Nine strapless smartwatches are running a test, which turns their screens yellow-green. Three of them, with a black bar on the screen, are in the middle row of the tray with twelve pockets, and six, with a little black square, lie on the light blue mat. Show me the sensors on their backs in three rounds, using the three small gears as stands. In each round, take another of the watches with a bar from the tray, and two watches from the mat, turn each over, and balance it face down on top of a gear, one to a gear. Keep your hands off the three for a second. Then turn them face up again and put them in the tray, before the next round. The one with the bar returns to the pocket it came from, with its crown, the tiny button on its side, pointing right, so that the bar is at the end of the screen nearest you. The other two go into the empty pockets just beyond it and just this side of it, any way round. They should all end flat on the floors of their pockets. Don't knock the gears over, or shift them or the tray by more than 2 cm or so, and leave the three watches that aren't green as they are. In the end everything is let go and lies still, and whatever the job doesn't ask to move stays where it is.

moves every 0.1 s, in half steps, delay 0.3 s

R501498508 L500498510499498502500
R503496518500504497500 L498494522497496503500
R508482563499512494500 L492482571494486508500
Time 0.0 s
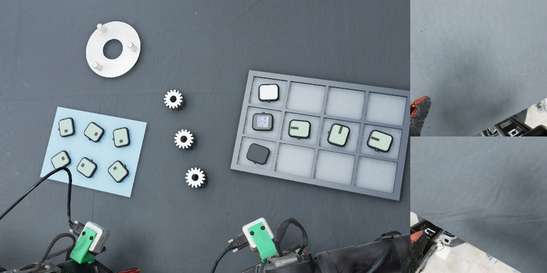C574 R490692220481598495589520541092 L417694224535593512588472462093

R514470601501518493500 L490472612492476514500
R520458644503524490500 L485456662494468521461
R523452660502526488500 L487448679492466522461
R521448668504528488466 L489444683495464522475
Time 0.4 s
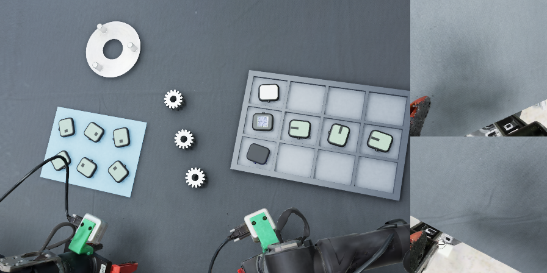C574 R491689230484598494592517535092 L415693232528596506593475474093

R518448666504526488466 L491446675495466522493
R516448662503526490480 L495452647495472519500
R518448660503526490500 L497460626497476516500
R516454643503524490500 L500478592498482512500
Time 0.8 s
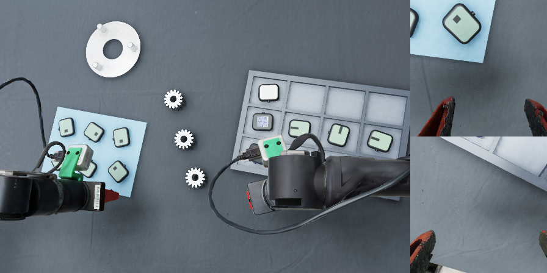C574 R497680260491599496598510517062 L411685263512599501599488500054

R511460627503520490500 L501494570498486512500
R505472593501514493500 L502506542499492507500
R499478568501510496500 L506512525
R497490536500506497500 L504510511499500502500
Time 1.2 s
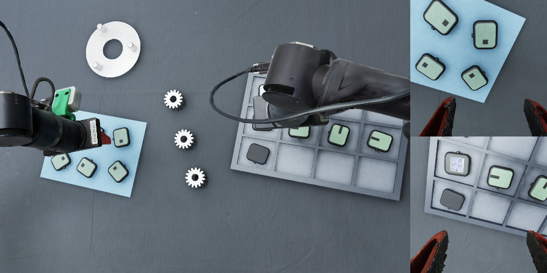C574 R501671289497600499600503500059 L409681283502600500599498515054

R496496517 L502508504
R497500503 L503504503
L503502503
hold
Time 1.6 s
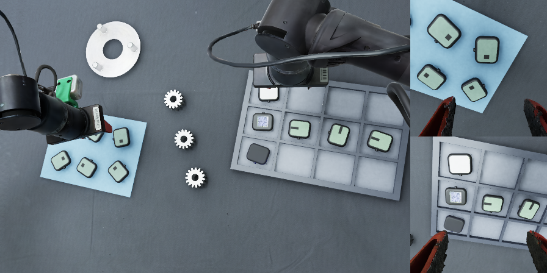C574 R502668299499600500600501495059 L409682286501600499599499517054

hold
hold
hold
hold
hold
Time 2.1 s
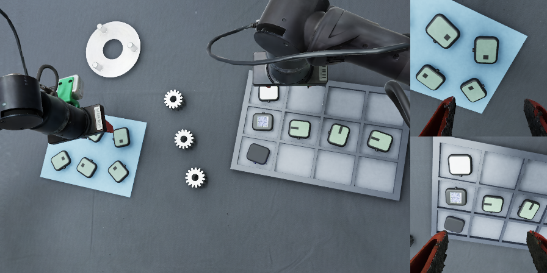C574 R502668299499600500600501495059 L409683286501600499599499517054

hold
L499512502
L499524504
L499550504
L499570507500502500500
L500582503
L503584497
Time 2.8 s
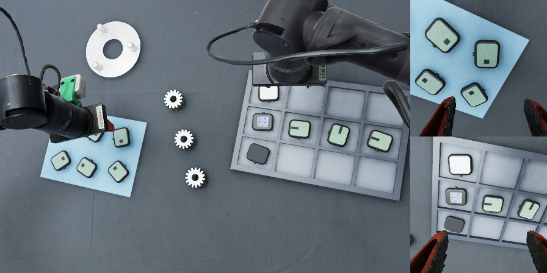C574 R502668299499600500600501495059 L408687288499600500599501516054

L504578495
L503574493
L503558493
L502546494
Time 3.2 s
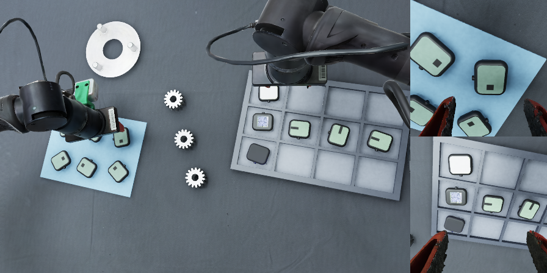C574 R502668299499600500600501495059 L408702289499600500599501515054

L503526497
L504514498
L503506500498500499470
L503502500498500499470
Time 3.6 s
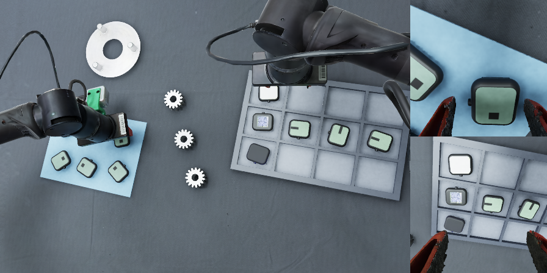C574 R502668299499600500600501495059 L408711288499600499599501516054

L503500500501500498483
L500500500500500500488
R496500499501494506500 L500492500500500500488
R490498500500486513500 L501482498500500500488
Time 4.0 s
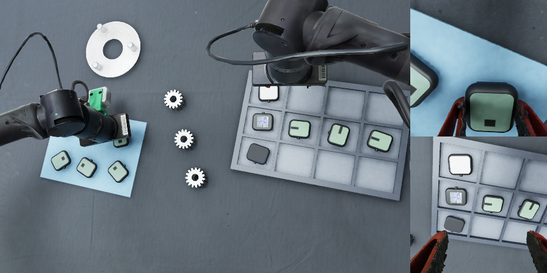C574 R502668299499600500600501495059 L408712288499600499599501515037

R475498496502470532500 L504464501499502494490
R468496492502456548500 L507448503499502492490
R469496488508450557500 L521440509493508474490
R464498487513448564500 L538438510487516456490
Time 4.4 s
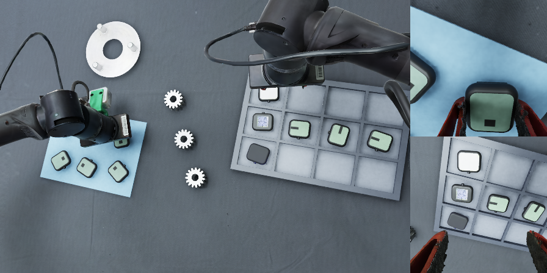C574 R497667298488599499599512510059 L410710287501600498599499514037

R464502487519454566500 L547436515485514442490
R465502490522460566500 L552434516481510434490
R466500488530466565500 L554434515483504432490
R463500491534470566500 L559436516484500431490
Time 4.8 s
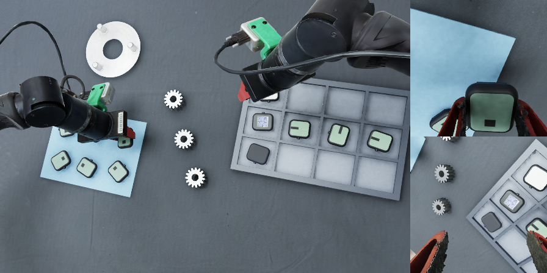C574 R487665295446584495571548551059 L419698286529595486596471503037

R464502487541476564500 L561438513491494428490
R462504490544484563500 L561442510494488431490
R463504486547492563500 L559446503499486430490
R463506488550498563500 L557448505503482428490
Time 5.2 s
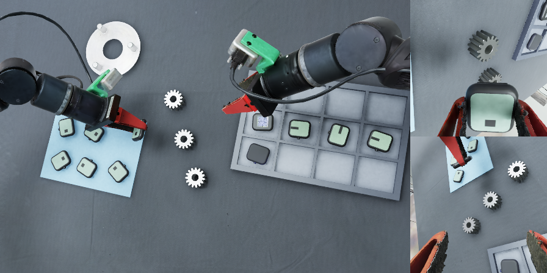C574 R477663293414551494526552581059 L433684289571566476569427504037

R466508488549502554500 L550456502506482438490
R465510490545506549500 L547464499507482447490
R458510489534506537500 L537472496505488458490
R455516489522504527500 L531480494504492470490
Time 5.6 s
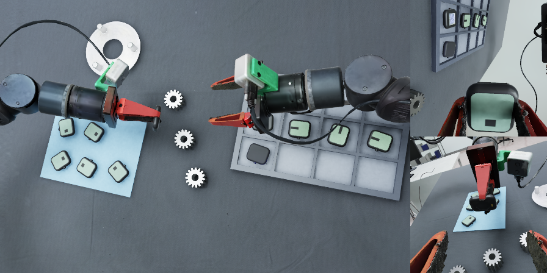C574 R470661291400510502503520598059 L446671290596524487524403504037

R462514493513502516500 L521488496501496483490
R468512495505500509500 L511494496498498493490
R481508498 L504498498
R490506500
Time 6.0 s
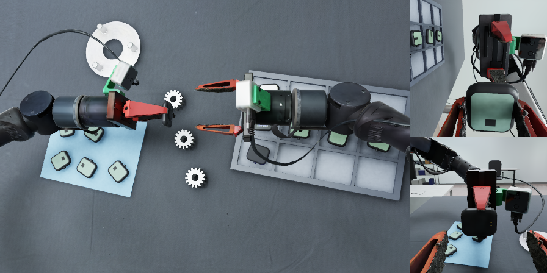C574 R462663290401488505505500600059 L452666290600501494501400500037

R496504499
hold
hold
hold
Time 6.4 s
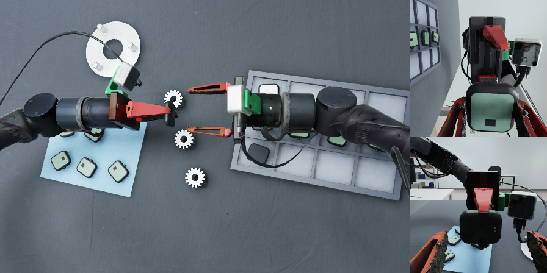C574 R460664290401486505505499600059 L452666290600501495501400500037

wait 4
R484504497
R470510496
R454510494497498500500
R448506494
R461502497
R478500498
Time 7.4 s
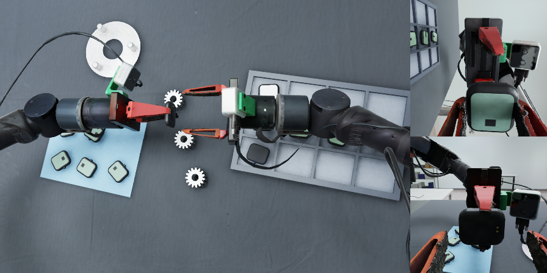C574 R455665289401486505505500600059 L452666290600500495500400500037

R492500501500500500470
R497500500500500500470
R499500502501500498483
R499500502501500498487
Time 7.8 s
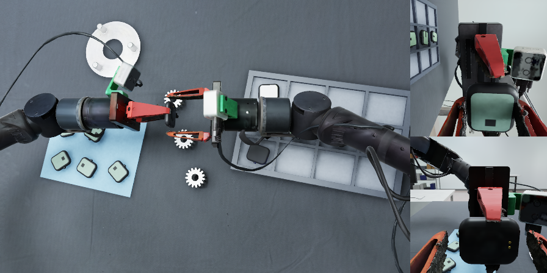C574 R450665289401486504504500600046 L452666290600500495500400500037

R499500502500500500487 L500500503500500500518
R500500500500500500487 L499500502500500500518
R510500500 L489500501500500500512
R520500501 L480500502
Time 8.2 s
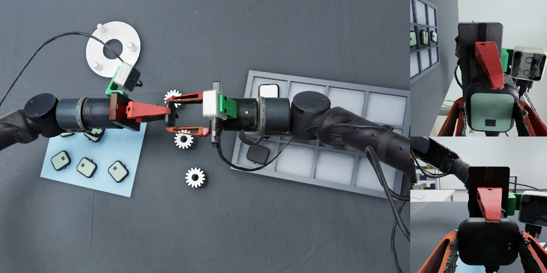C574 R450665289401486504504500600043 L452666290600500495500400501041

R530502498498498493490 L461504504499500504500
R538506497496496489490 L445508505498500512500
R527512498491486470490 L421520509495502532500
R508514496486476453490 L406526512493506551500
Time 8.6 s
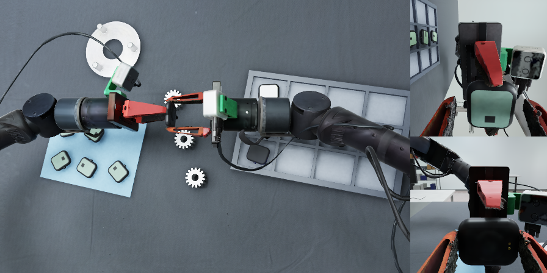C574 R451666289401487503503502600043 L450666290600501494501400502053

R497510500495470442490 L388528518497506562500
R488512498497466436490 L380528522497506567500
R480514497503470436490 L376528521501504570500
R478514498509474438490 L378528521503502569500
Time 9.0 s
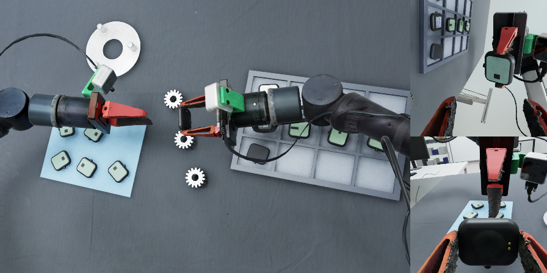C574 R455672287402518489492515599043 L433673290594531489532406509053

R481516495513480436490 L380528519505500571500
R479518494518486435490 L383528519508498570500
R478516490524494435490 L385526518509494569500
R479518488525500433490 L386528514512490568500
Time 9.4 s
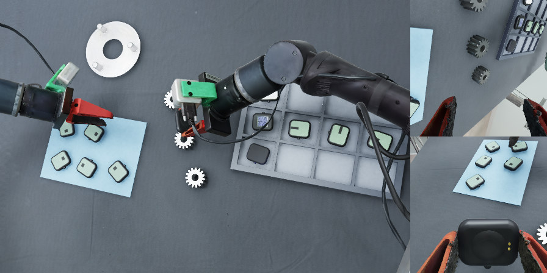C574 R454678288425561476485520597043 L409682292567573485574434510053

R479514488525504440490 L396528512512490561500
R476514488524508445490 L406526509512490556500
R479518488518508458490 L427530508509490543500
R478524490512506469490 L448534504505492532500
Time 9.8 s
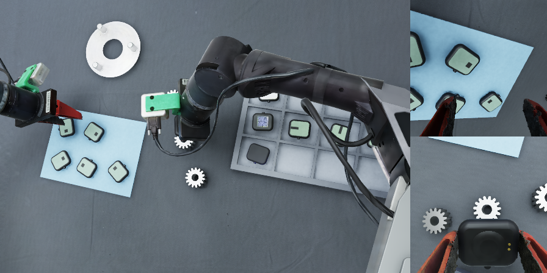C574 R452683287462592489497510599043 L387689295526596494596475512053

R488526493505504481490 L468536498502496520500
R489528491502500491490 L487532497500498510500
R498518499 L494522498
R503510500 L497514500
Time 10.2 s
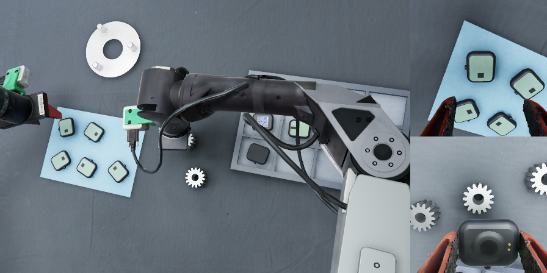C574 R449687286484599500504501600043 L375694297502600500599498517053

R502504501 L499506502
R503502503
R504502501
R504502501
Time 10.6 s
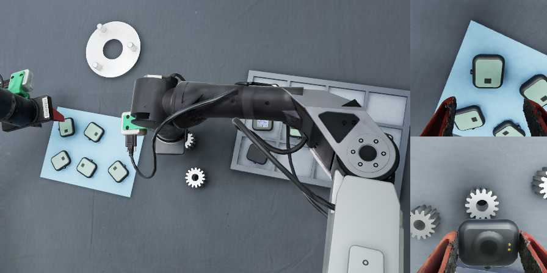C574 R448689285485599500504500600043 L374697296501600499598499517053

R504502501
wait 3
R498514499 L500514500
R494528498 L501528498
R489550494 L504550495
R483564492 L505566497498504499500
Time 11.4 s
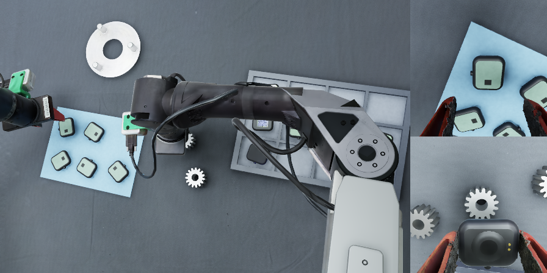C574 R449690286486599501504500600043 L374697296500600500598500518053

R485560490 L505562494
R486548492 L505552494
R490528497 L504530498
R492514501 L503516500
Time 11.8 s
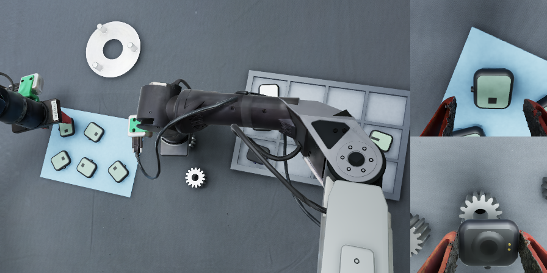C574 R448701285487599501505500600043 L374708296499600499599501517053

R493504502502498501516 L504504501501500498471
R494500501502500501516 L503502500501500498471
R496500499499500502512 L502500501500500500483
R496498499 L500500500500500500488
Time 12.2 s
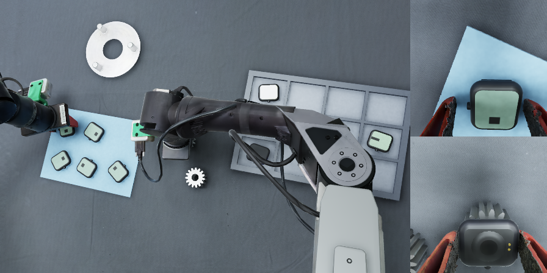C574 R447705285487599501505500600047 L374712296500600499599501517041

R498488499 L503492500501500498488
R500476497 L503482500501500498488
R506460499498496506500 L507464501501502496490
R510446503497494513500 L510448503501502493490
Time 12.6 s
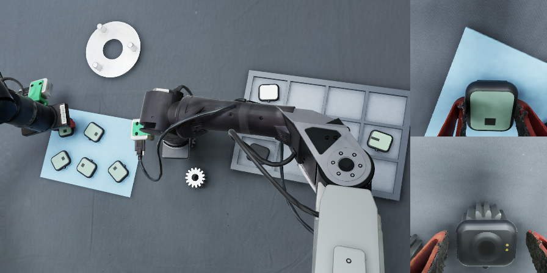C574 R447705285487599500505500600058 L374712296500600499599500517036

R524442509491488534500 L542438503496506473490
R532444511483482550500 L570438499494512457490
R549444516477488561500 L597436501493512441490
R551442520475494567500 L612434498491510431490
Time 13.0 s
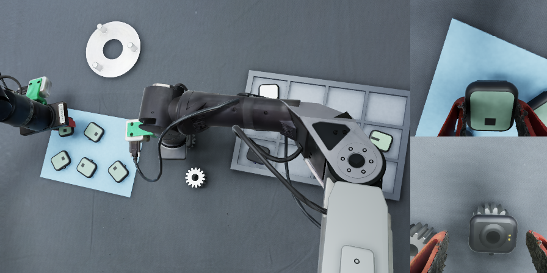C574 R445696283474596494496505600058 L380705294509600496599492514036

R554442525476504568500 L618434500492506430490
R552444524477512567500 L619436498495504429490
R550448517483520566500 L625436495496502428490
R549450516487526567500 L627442489496500428490
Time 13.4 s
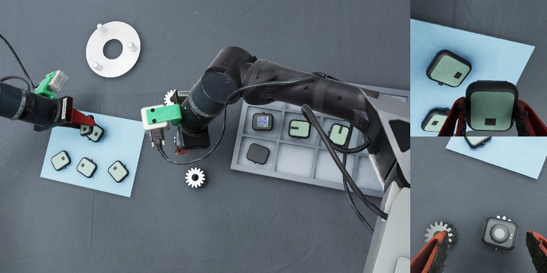C574 R450683284434571475479515597058 L402692293552584488585448507036

R548454513496530563500 L625444488501498429490
R547458515501534560500 L624448486503494428490
R541462507504530552500 L614454486504494437490
R533468503507526546500 L603462483504494444490
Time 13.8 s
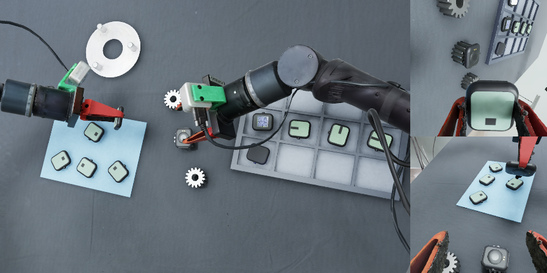C574 R456670287406528482485511598058 L428677292588546488547412505036

R516478503507520536500 L581468485503496458490
R503490500504514527500 L560480489501498470490
R491498498502508517500 L534488496501498483490
R485502496500504510500 L518494499499498492490
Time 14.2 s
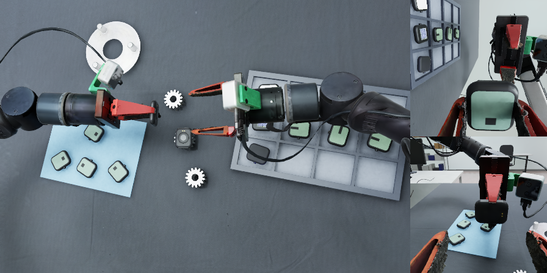C574 R462663289400495501501501600058 L447668290599508493508400501036

R485500496 L507496501
R490500497
R496500499
hold
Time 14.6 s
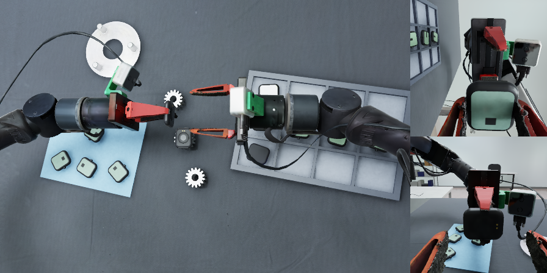C574 R460663289401487505505499600058 L452666290600500495500400500036

hold
hold
hold
R483504502
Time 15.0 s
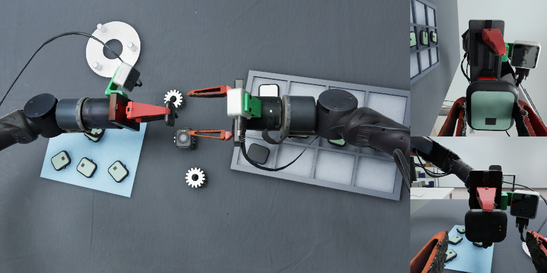C574 R460663289401487505505499600058 L452666290600500495500400500036

R469510503
R453512504
R448510504499498502500
R463504504
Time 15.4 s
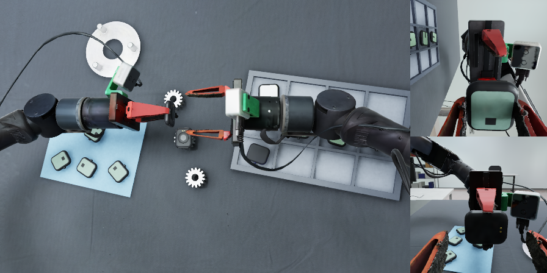C574 R457664289401487505505499600058 L452666290600500495500400500036

R478502502
R492502504500502500471
R501502506498502499471
R500502503498500499484
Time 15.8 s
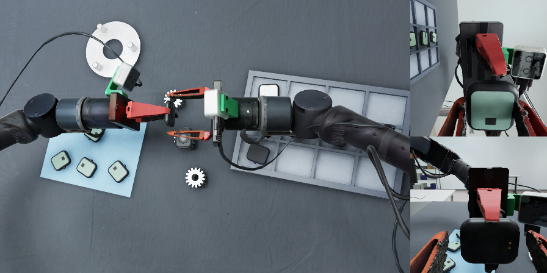C574 R450665289401486503503500600058 L452666290600500495500400500036

R502502501500500500487
R500500503500502500487 L500502500500502500518
R502502501500502500487 L500500500500502500518
R511500499 L490500500500500500513
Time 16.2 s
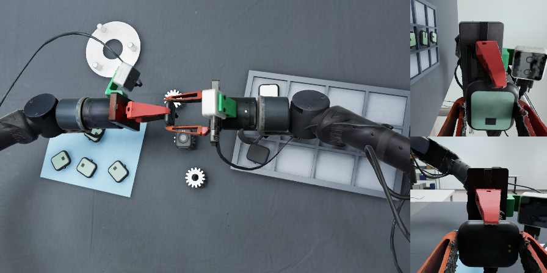C574 R450665290401486504504500600043 L452666290600500495500400500036

R521500499 L480500499
R531502497498496493490 L463498501507500498500
R539504493496494489490 L451496504515500497500
R531510484494486469490 L437488508545498492500
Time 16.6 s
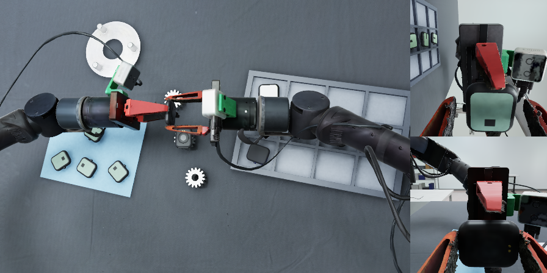C574 R450665290401485504504500600043 L451666290600500495500400500053

R518512474489476453490 L432480512571496485500
R511510470493472441490 L423474516585492481500
R508514468497470436490 L421470519593488480500
R505514465504470437490 L419470517596484479500
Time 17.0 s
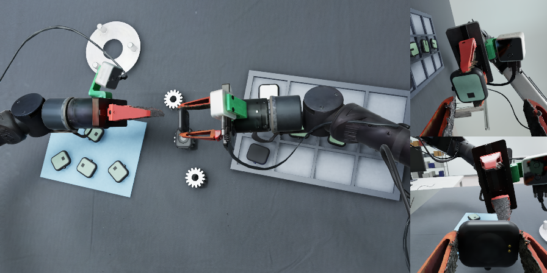C574 R455670285400506493494511599043 L442663290600494493493406467053

R502516463510472436490 L419468517596482479500
R494514457516480436490 L426472515583482482500
R493514458520486437490 L433476513574482485500
R495514458524492438490 L448482510553486488500
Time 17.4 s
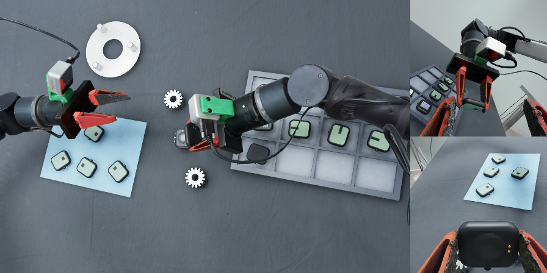C574 R458676279417551476485520597043 L428657293598482494487454412053

R495516458527500434490 L460486509537490492500
R491514457526504442490 L475492506522494495500
R487512462524506448490 L486496504510496498500
R481518469518506458490 L493496502
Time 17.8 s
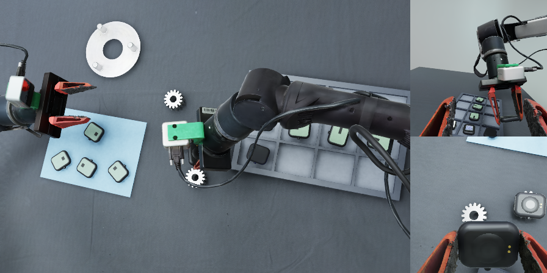C574 R460682271453587485494515599043 L418653295597475495494495400053

R473524476514504470490 L494498501
R472526480505502484490 L493498499
R473524483502498491490 L494498501
R484514495 L494498501
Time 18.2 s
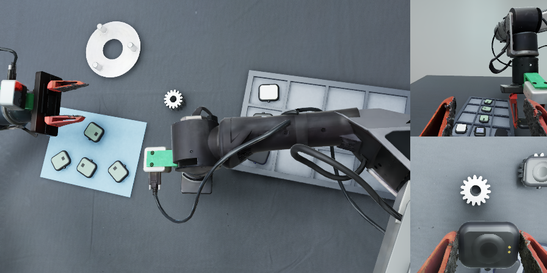C574 R458686267483598500506501600043 L417653295597474496495500400053

R491508498
R499504502
hold
hold
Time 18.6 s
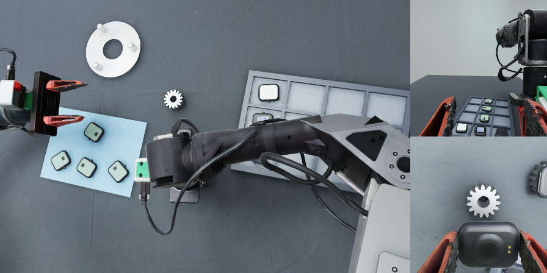C574 R455689264486599500505501600043 L417653295597474496496500400053

hold
R496514502
R490526500
R485548496
R482564493
R486560492
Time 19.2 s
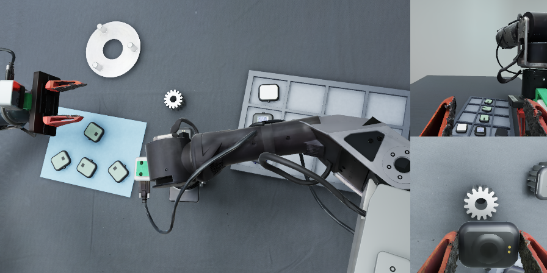C574 R454691265486599501505500600043 L417653295597474496495500400053

R491548492
R494528498
R497514500
R497504500500498503516
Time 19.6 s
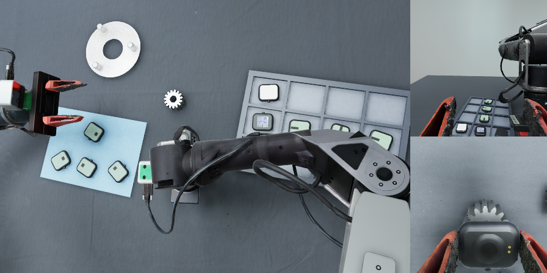C574 R452703264487599500505501600043 L417653295597474496495500400053

R497500500500498503516
R500482500500500503512
R503464500
R515446504500506500500
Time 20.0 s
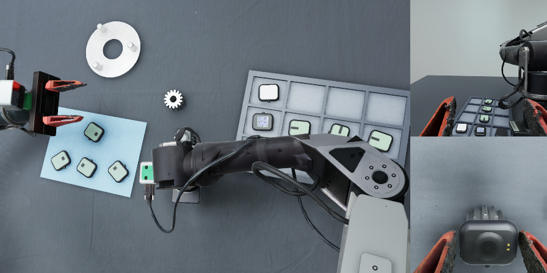C574 R452704264487599500505500600057 L417653295597474496495500400053

R528438513498512499500
R558460523495538496500
R583482533494562495500
R607498542492576494500
